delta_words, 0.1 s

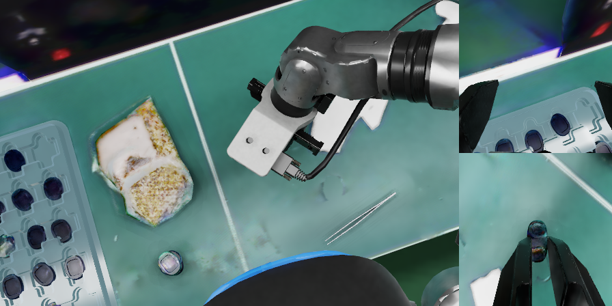R 49 612 139, -19 93 -32, -83 2 56, 12. L -315 553 154, 5 61 79, 100 -3 -4, 82. Camera 661, 0 98 21, 100 0 0

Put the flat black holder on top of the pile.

R left 1 near 1 tipaway 0 close 8
